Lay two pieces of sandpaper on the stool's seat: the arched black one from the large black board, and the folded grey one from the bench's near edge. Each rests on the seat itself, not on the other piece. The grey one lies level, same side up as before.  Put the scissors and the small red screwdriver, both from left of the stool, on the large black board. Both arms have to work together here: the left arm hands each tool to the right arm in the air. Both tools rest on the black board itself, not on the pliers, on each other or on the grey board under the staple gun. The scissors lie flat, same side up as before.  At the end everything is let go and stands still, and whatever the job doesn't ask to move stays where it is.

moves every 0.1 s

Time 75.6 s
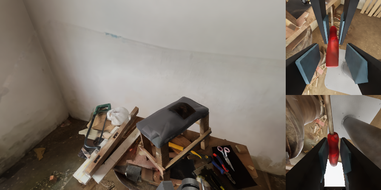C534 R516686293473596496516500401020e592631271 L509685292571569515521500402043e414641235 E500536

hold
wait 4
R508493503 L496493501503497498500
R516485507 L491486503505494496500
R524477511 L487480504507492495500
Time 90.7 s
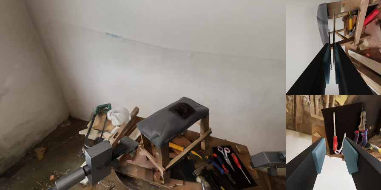C534 R641669341494596529400495495030e646617260 L481630341573519566487598486006e379634258 E500536

L520455519504512498495
L524456518503510498495
L527456518503509499495
L523465514502508499495
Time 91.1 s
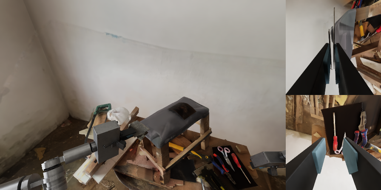C534 R641669341494596529400495496030e646617260 L491612348583515554488599491006e377623282 E500536

L518472511502506499495
L509485506501503500495
L502496502
hold
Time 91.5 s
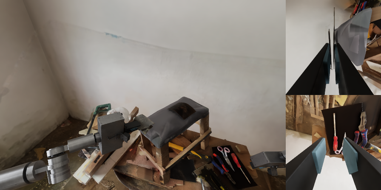C534 R641669341494596529400495496030e646617260 L495607350585514551488599493005e378617290 E500536

hold
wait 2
L503501503e505504499
L512505511501498501495e519509499
L523509519501495502495e535513500
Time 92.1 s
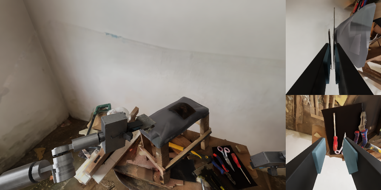C534 R641669341494596529400495495030e646617260 L499609354584515552487599492005e384619289 E500536

L532513521500495502495e548515499
L539513519498496502495e556513496
L541513515496497503495e559509495
L539512510496498503495e553505494
